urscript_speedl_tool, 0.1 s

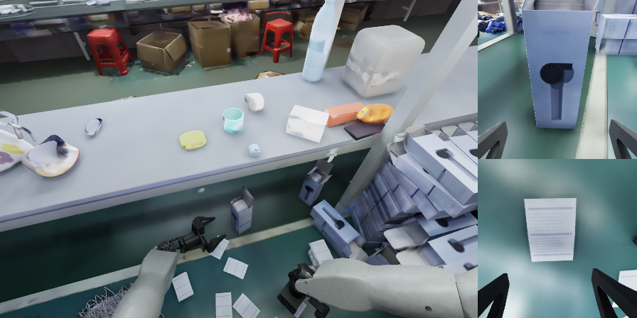R 184 920 180, 0 100 1, -71 0 -71, 75. L -85 888 409, 83 18 53, 54 -2 -84, 87. Base. Head 0 49. Camera 992, 0 75 66, 100 0 0

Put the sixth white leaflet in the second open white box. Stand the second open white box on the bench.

speedl(in_tool([-0.047, -0.014, 0.061, 0.02, -0.08, 0.07]), a=5) # right
rq_move(40) # right
speedl(in_tool([-0.008, -0.010, 0.082, -0.03, 0.03, 0.02]), a=5) # left
rq_move(6) # left
set_base([0.000, 0.000, 0.00])
set_head([0.00, 0.00])
